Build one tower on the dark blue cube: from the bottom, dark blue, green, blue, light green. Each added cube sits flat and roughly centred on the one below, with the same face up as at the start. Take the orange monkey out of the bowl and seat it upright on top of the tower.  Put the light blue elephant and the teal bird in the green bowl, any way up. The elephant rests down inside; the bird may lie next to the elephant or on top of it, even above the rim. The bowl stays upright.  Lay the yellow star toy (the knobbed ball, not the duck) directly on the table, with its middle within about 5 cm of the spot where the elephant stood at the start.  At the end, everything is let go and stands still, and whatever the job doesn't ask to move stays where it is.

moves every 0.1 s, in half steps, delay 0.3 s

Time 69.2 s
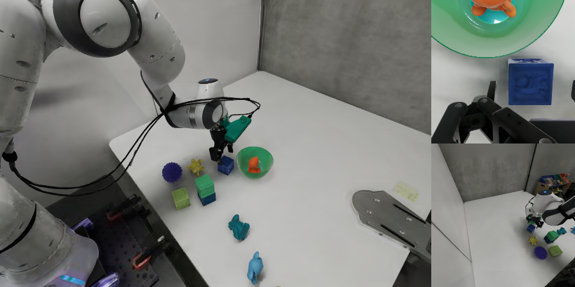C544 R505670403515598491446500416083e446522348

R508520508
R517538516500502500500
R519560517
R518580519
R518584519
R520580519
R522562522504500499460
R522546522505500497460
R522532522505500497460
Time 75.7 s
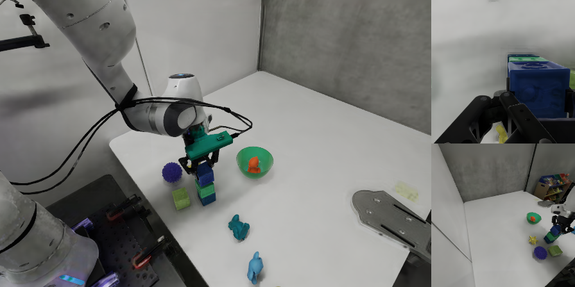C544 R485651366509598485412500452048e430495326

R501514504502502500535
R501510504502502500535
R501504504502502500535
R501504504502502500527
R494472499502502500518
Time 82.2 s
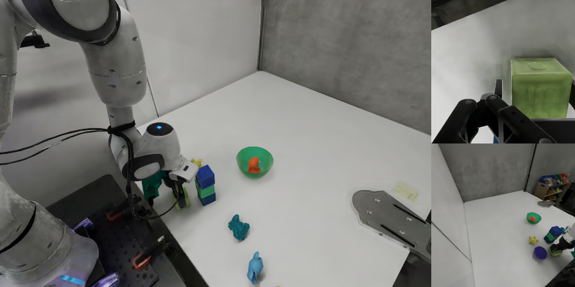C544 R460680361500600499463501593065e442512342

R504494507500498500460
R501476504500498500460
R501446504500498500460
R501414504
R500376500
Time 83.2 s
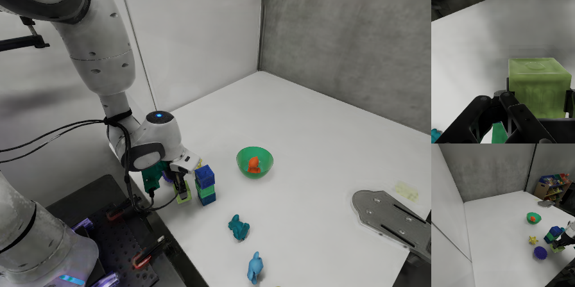C544 R464668363501600500462501592048e434502335

R519338498499498504490
R535348500
R556386505500498502490
R574422510
R581454507496496499490
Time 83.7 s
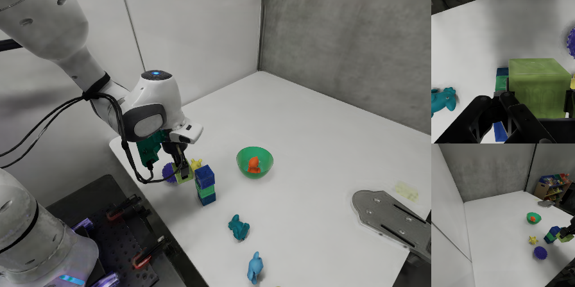C544 R468640364501600500457500590048e417487313

R565478501494496501490
R551506500494496501490
R539524501493496502490
R533534502493496502490
R532534506496498501490
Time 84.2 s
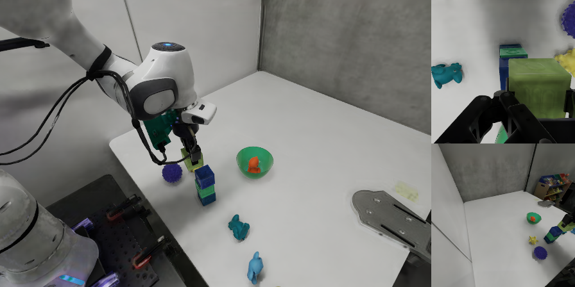C544 R478628366501600503455498590048e415485304

R534530506
R531524507496498499490
R529520507
R529518509
R529516509
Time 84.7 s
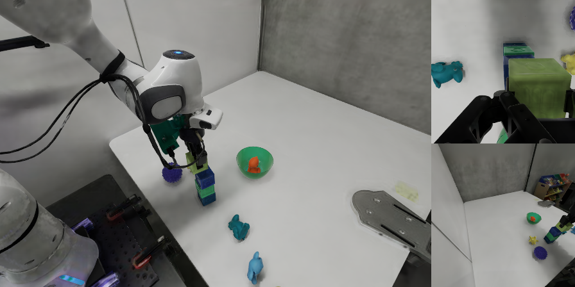C544 R481633365499600501454499589048e418486310

R527514509
R523508508
R519504507
R517500508
R515498508
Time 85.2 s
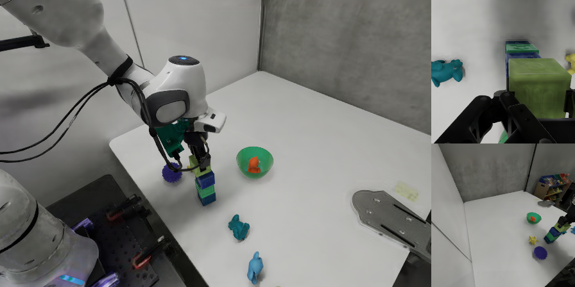C544 R483636366499600500453500588048e420488314

R515498508
R513500505
R510500502
R504502501
hold
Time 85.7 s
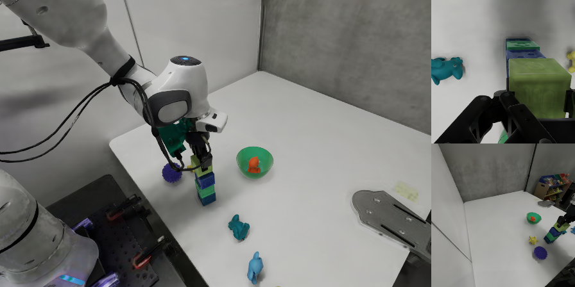C544 R484636366500600500453500588048e421488315

hold
hold
R497498497
R497498497
R497498497
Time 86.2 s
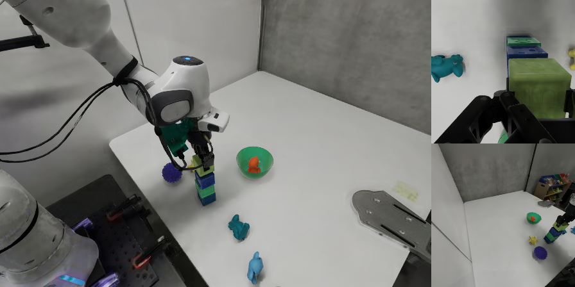C544 R486637367500600500453501588048e421488316

R498496500
R498496500
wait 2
R501506502502498500490
R505516503
R505524503
R506532501
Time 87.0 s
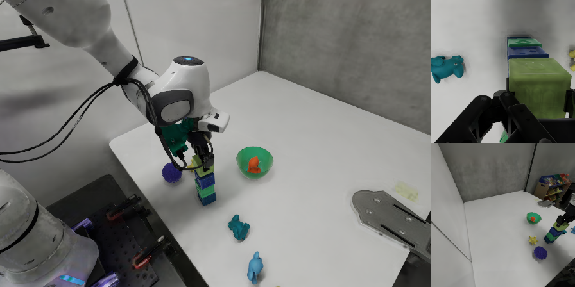C544 R485637366500600499453501588048e421488316

R508532502
R509528504
R509522506501498496535
R508518508501498496535
R508514508501498496535
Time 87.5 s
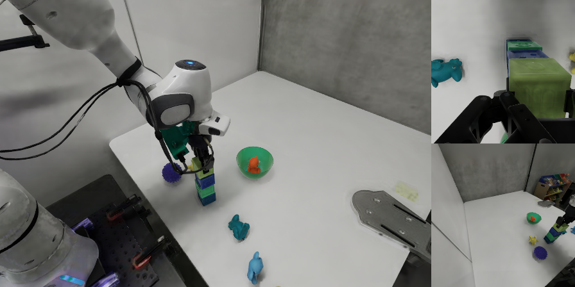C544 R485639366498600500453499588048e422489318

R508510508501498496527
R503478503501498496518
R498448500501498496509
R523430514501494496500
R547416528500492498500
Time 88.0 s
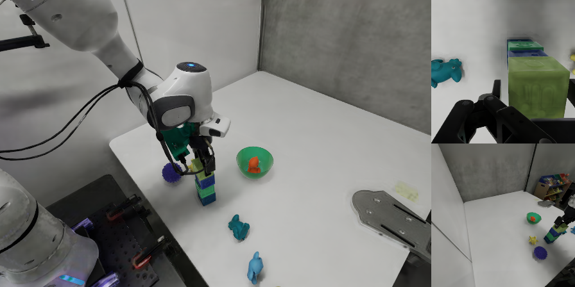C544 R485640366498600499453500588078e423490319

R568436541500490498500
R582464544498488500500
R586492543496488499500
R565512530496490501500
R565528536496490501494
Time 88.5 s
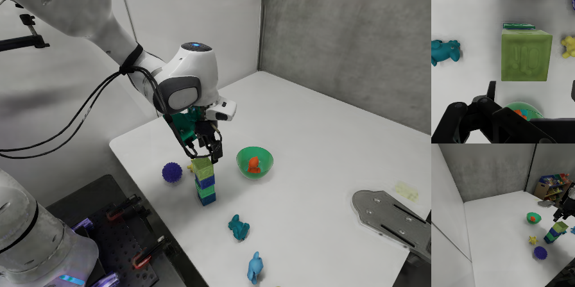C544 R492629372500600502449499586083e422488316

R568536543495490503494
R576538551495488503495
R562532542495492503500
R566538543498490501500
R567544545498488501500
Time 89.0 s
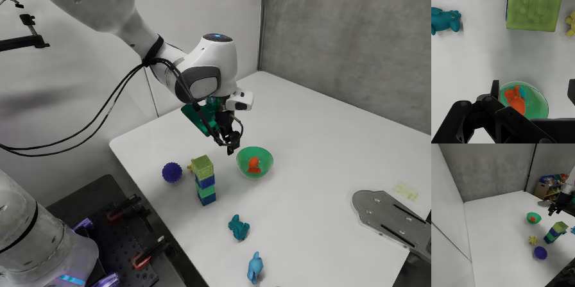C544 R504629378501600501444499583076e427492323

R574548551498486501500
R558540541497490503500
R560550541497488503493
R560558543499484504493
R566564549500480502494
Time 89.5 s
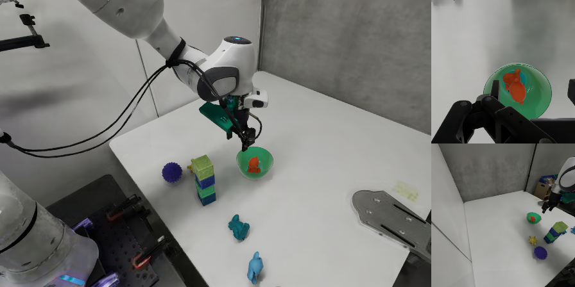C544 R516634386501600500439500579077e434500332

R553556537500484502500
R549566536500480502500
R545574534500474502500
R545580536500470502500
R537566527500476502500
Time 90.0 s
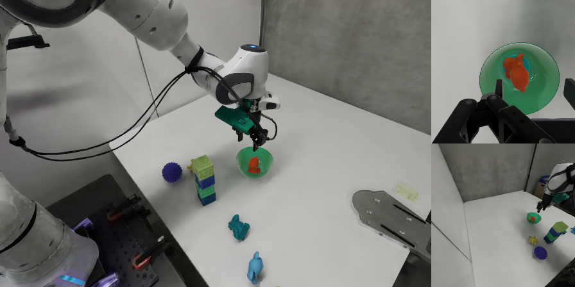C544 R526641392501600500431501573069e443510339

R528566521500480502500
R519560517500484502500
R513554513500486502500
R512550511500488500500
R510544509500490500500
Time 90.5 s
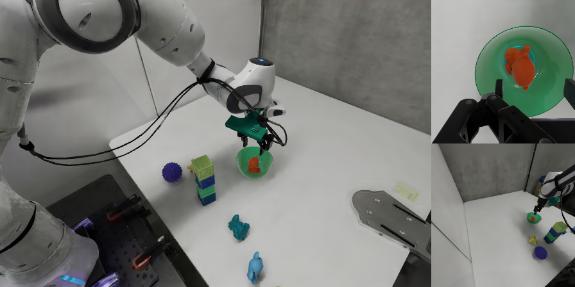C544 R532651396500600500422500563069e449519342

R510538509500490498500
R510534509500492498500
R510532509500492498500
R508532508500492498500
R509532506501492496500
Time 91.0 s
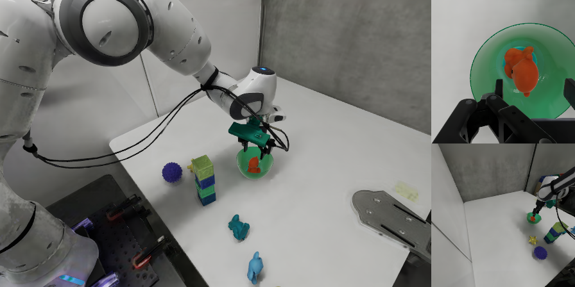C544 R533659397499600499418499557069e453524344

R509528506501494496500
R509522504
R507516504
R507512504
R505512503
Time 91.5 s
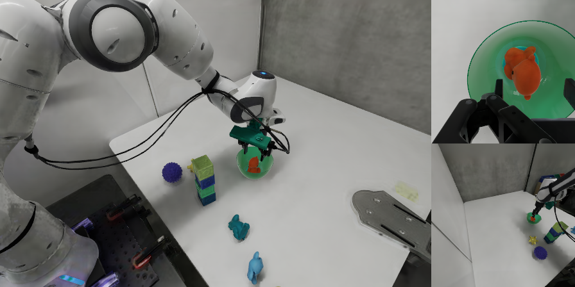C544 R533662397499600500416499555069e454527345

R505512503
R504510501
R502506500
hold
hold
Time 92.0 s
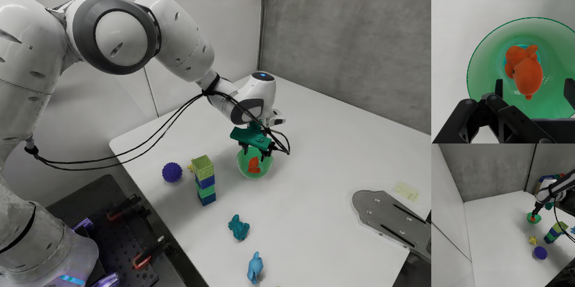C544 R534663398500600500416500554069e454528345

hold
hold
hold
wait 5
R505516505500506500500
R512536511500512500500
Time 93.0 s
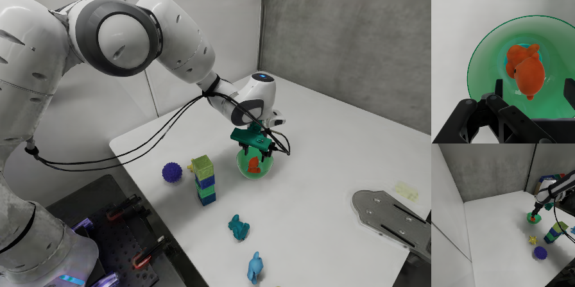C544 R534664398500600500415500553069e455529345

R512556511500510500500
R510574511500508500500
R508572508
R508564508
R510544509502502500460
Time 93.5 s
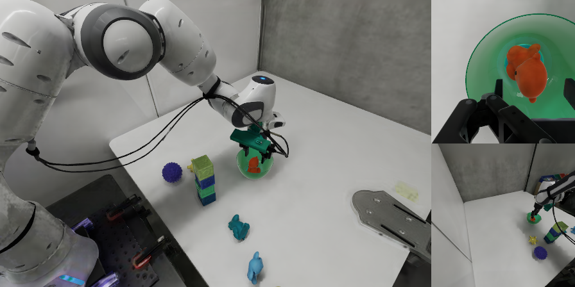C544 R534667398500600499418500557069e456531346

R510528509502500500460
R510514509504500501460
R508510508504500501460
R506508508504500501460
R505508505502500500463
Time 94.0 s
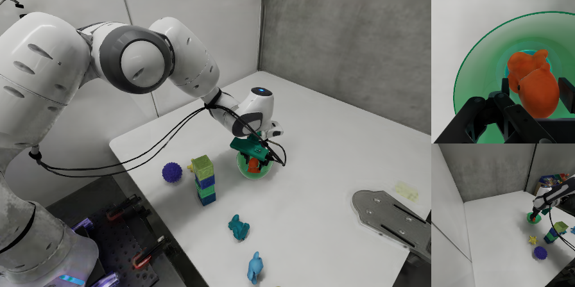C544 R535677398500600498418501558052e458538348

R499492504502500500466
R496472499502500500466
R494440499502502500466
R492408498
R480374489501506502490
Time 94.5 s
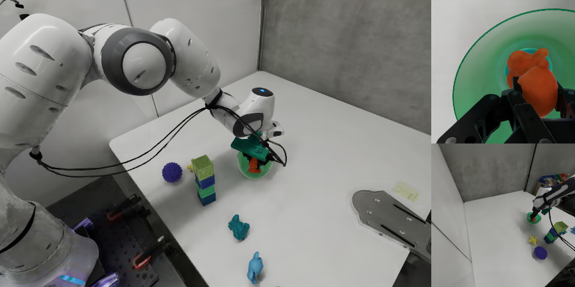C544 R535677399500600499419501558034e458538347

R464352477499510504490
R446344460497512503490
R430344448495512503490
R410352437495512505490
R419396445495508505490
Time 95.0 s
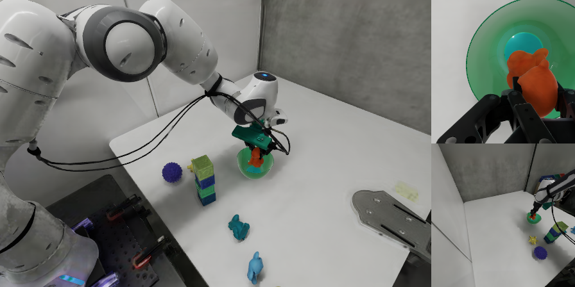C544 R537664401501600502420500560034e456531345

R412402440495508505490
R403408431497510503490
R391402424497512503490
R376396417497512503490
R397420432498508501490
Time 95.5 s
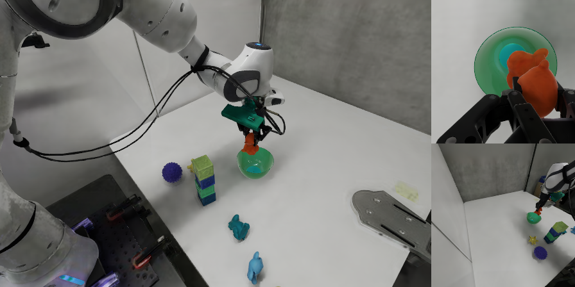C544 R529641396501600501424500565034e446512338

R391422431500508502490
R395436432499510504490
R394442429499514504490
R396444430500514502490
R393450431501518502490
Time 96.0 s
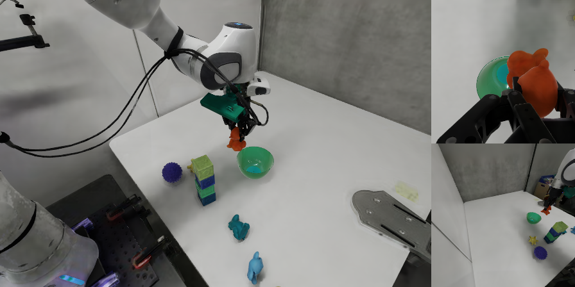C544 R514625387501600500428501570034e433496326

R395456433501520502490
R402462437501520502490
R414470446501518502490
R427484454501516502490
R439498463501512502490
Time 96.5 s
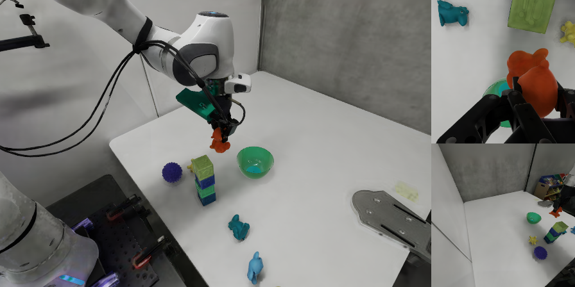C544 R500617377501600499436502577034e422488314

R448506469501510502490
R457510475503508503490
R463510481504508501490
R469508484504506501490
R470506487504506501490
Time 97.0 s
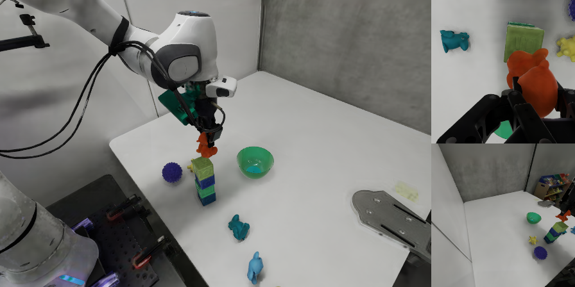C544 R490616371500600498443502582034e416485306

R470504487504506499490
R472502489504504499490
R476500490
R479496493
R483494496
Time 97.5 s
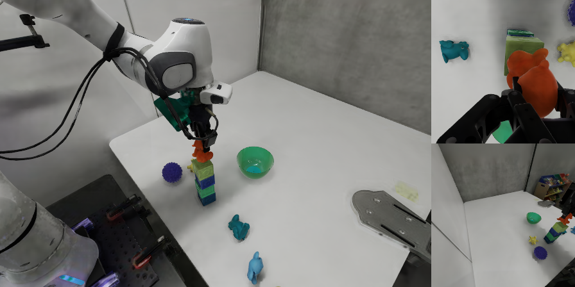C544 R487619368500600498446501584034e415485305

R484494496
R486494497
R486496497
R488496497
R490496498
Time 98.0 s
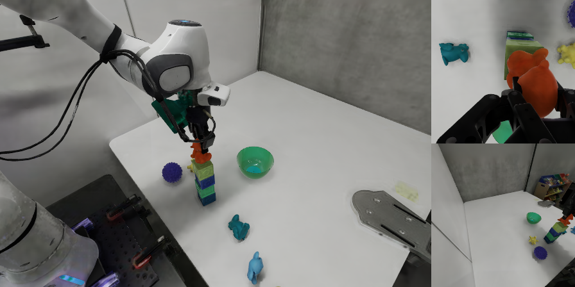C544 R486619368500600499446501584034e414485304

R497496497
hold
hold
hold
hold
